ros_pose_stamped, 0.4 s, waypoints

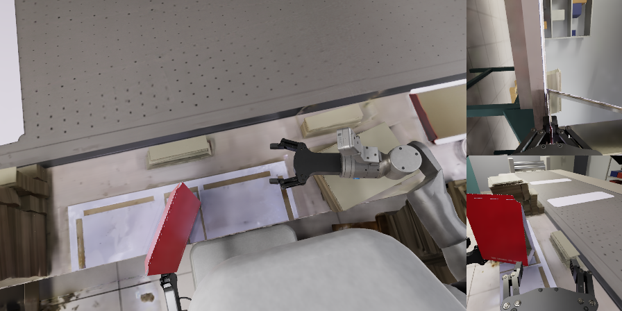R 296 -78 201, 27 95 -14, 96 -27 0, 71. L 167 227 2, 100 5 0, 0 1 100, 2. Camera 128 52 840, 31 -7 -95, -22 -98 0
right_pose: {position: {x: 0.2959, y: -0.0781, z: 0.2006}, orientation: {x: -0.602, y: -0.456, z: -0.522, w: 0.396}}
right_gripper: {position: 0.0714}
left_pose: {position: {x: 0.1669, y: 0.2274, z: 0.0024}, orientation: {x: 0.487, y: 0.514, z: 0.510, w: 0.489}}
left_gripper: {position: 0.0022}

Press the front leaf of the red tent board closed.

right_pose: {position: {x: 0.3163, y: -0.0751, z: 0.2038}, orientation: {x: -0.624, y: -0.432, z: -0.533, w: 0.374}}
right_gripper: {position: 0.0634}
left_pose: {position: {x: 0.1745, y: 0.2274, z: 0.0389}, orientation: {x: 0.491, y: 0.509, z: 0.510, w: 0.489}}
left_gripper: {position: 0.0000}
